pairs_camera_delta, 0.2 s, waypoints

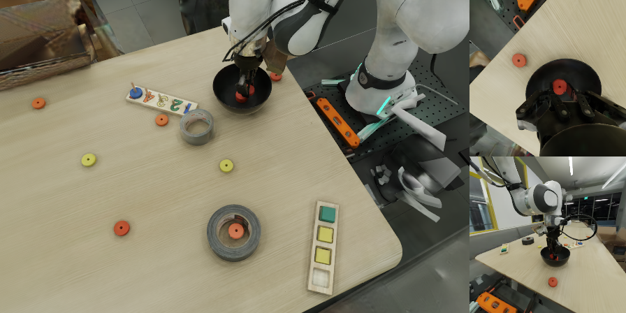R 38 -198 940, 4 46 89, -31 85 -43, 36. Camera 795, 0 -46 -89

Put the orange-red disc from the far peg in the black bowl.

position x=-17 y=+4 z=+6 rotation rx=+0.1 ry=-1.2 rz=+1.2 grip=-36
